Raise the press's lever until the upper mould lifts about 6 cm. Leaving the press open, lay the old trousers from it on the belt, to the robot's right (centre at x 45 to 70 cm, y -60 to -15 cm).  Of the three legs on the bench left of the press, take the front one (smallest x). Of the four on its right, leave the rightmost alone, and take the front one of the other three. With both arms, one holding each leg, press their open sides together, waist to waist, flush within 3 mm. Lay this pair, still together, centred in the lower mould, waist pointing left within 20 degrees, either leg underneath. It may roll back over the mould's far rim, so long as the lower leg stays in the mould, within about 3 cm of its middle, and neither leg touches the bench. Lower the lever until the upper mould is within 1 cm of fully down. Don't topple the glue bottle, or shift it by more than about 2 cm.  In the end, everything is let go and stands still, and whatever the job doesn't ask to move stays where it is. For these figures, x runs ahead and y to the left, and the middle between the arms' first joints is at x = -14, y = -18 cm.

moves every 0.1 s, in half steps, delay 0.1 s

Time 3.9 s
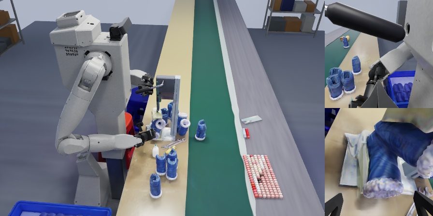C534 R483824639534541584588453487089e368769553 L471756654483500401401499517000e381760752

R533532541 L496478432
R528526537 L498472450
R527522529 L500466464
R520512520 L498454482
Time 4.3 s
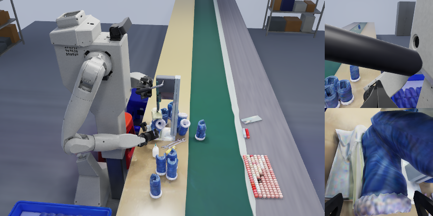C534 R488831647535542584587453487089e373774560 L469751641482499402402499518000e384765747

R514510515 L498446496
R509504507500502500460 L494434505
R504502504500502500460 L488412503
R502500502500502500460 L490392501491502495500
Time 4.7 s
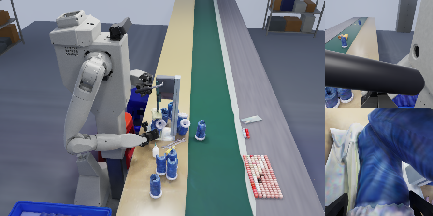C534 R490832649536542584587453486074e375775563 L469746641483505402402496517000e386766747

R502500502500500500460 L494384499489502495500
R502500502500500500460 L508386497489500495500
R500500502500500500460 L518390496489498493500
L530398497491496493500
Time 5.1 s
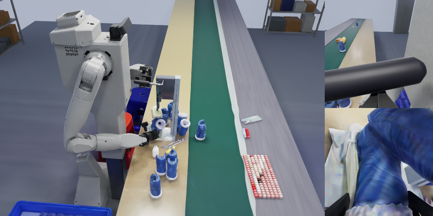C534 R490832649536542584587453486072e375776563 L468729642480503402402495519000e393768747

L540402495493496493500
L552410494493496493500
L562416495493494493500
L572422494493492495500e623516486
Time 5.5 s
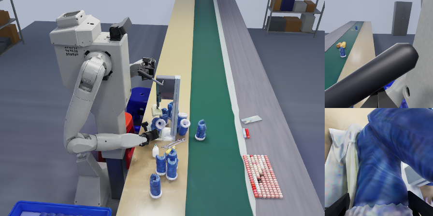C534 R490832649536542584587453486072e375776563 L474715641479502402402496521000e409773744

L580430493495492494500e628506491
L586442494497494494500e627498498
L594450493499492494500e624492496
L594460493499490494500e607486500
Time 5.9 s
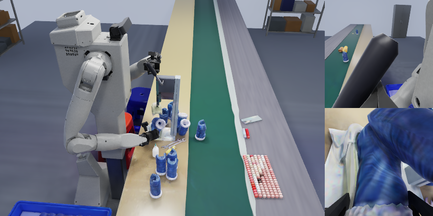C534 R490832649536542584587453486072e375776563 L484704640478500403403497522000e428774743

L592470494499490494500e591482506
L574482496499490494500
L558490497500488496500
L542496499500488498500
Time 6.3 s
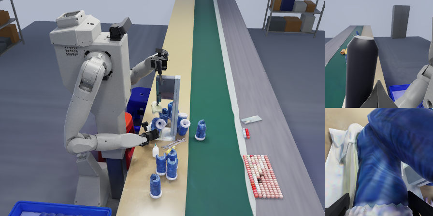C534 R490832649536542584587453486072e375776563 L494699639477500403403499523000e443772744

L534498500500488498500e512490513
L530500499500488498500e510492513
L528500499502490498500
L526502501502490498500
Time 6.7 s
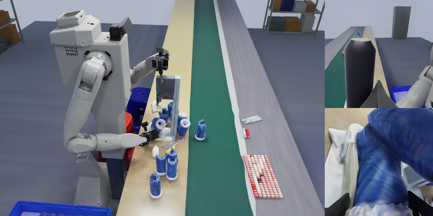C534 R490832649536542584587453486072e375776563 L495699639477499403403499523000e445771745

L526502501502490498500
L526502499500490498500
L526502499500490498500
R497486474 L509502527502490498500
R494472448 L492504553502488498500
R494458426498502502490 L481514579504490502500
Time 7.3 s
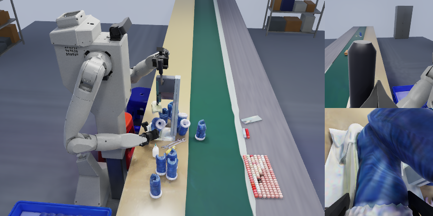C534 R490831648535542584587453486072e375775561 L497698643482499402402501518000e443770747

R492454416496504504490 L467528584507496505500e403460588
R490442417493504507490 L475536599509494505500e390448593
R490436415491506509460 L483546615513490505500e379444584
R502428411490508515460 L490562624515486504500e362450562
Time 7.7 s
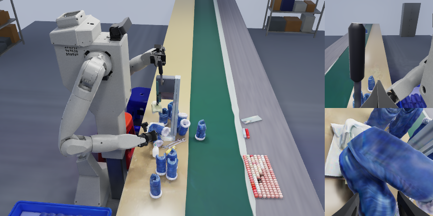C534 R490821632537546581589456485038e371770551 L494701658487502401401500513000e428765759

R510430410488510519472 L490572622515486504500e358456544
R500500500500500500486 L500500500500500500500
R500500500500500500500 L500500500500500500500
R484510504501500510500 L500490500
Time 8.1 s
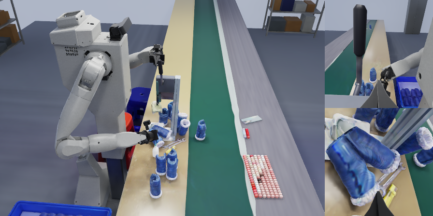C534 R490816623535553577591462484000e371766542 L493705667490504401401498510000e417761764

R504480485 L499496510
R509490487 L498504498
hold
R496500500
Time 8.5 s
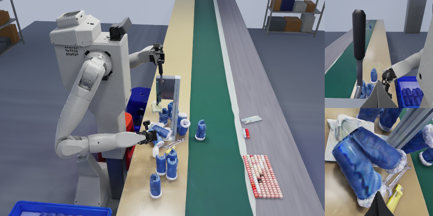C534 R492812620537553576591462482000e370766543 L493704668491505401400500509000e418761764

hold
R500504504482492498540
R503510506461484496540
R511506505453480493540
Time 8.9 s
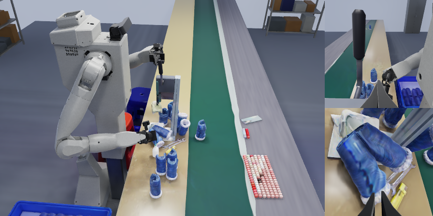C534 R490815621533560573592462489019e372766542 L493704668491505401400500509000e418761764

R522494501454482489540
R520500500455482491540
R515504504457480493528
R519502504457480491511
